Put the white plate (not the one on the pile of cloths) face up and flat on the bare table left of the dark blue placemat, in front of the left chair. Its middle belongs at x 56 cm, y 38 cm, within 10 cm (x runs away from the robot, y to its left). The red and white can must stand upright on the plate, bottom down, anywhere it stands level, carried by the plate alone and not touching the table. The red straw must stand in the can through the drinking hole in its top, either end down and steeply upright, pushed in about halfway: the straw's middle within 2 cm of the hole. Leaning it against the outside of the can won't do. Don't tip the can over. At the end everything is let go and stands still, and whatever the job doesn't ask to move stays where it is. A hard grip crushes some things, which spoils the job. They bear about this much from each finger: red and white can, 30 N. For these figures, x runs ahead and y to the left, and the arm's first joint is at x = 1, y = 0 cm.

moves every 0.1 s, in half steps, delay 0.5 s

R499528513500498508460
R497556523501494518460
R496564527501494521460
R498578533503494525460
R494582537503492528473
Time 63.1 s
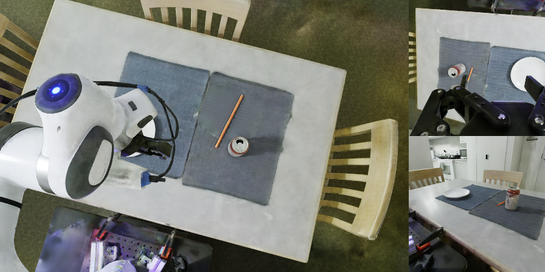C582 R468703267522596483404524513088e426642163

R491586540503492531484
R491588540503490531500
R491588542503490531500
R491588542504490533500
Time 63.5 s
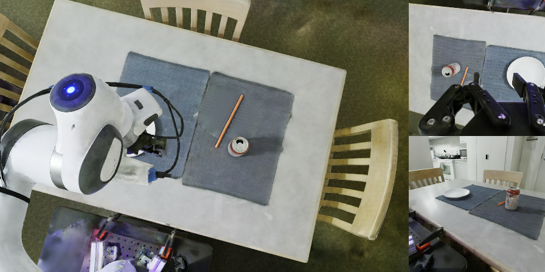C582 R468709269517597483402519512051e427642164

R493586544504492533500
R493586544504492533500
R494586542503492531500
R495586544503492531500
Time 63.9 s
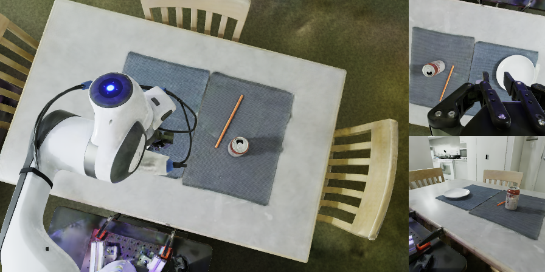C582 R467722275504599484400505507029e430642171

R495584547504492533500
R498582549504492533500
R501580552504492533500
R504580555504492533500
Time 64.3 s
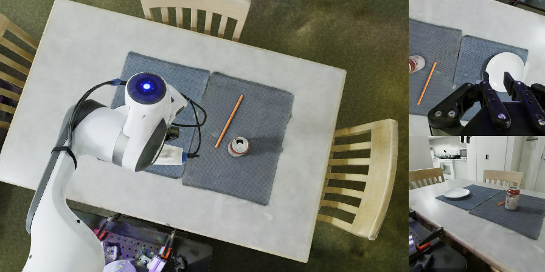C582 R465738281487598485401487502029e434644181

R504580558505492531500
R504580558505492531500
R504582558504492533500
R504580558504492533500
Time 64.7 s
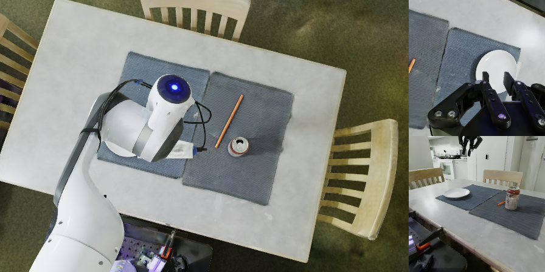C582 R464752285473595484404472498029e438647191

R501580558504492533500
R498580558503492534500
R495578558503492534500
R495578558504490535500
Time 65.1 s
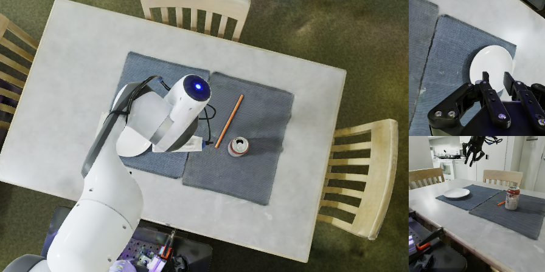C582 R463766290460590484409459493029e443653203

R497574557504492535500
R498566555504492533500
R500550548503494528500
R500538545504496524500
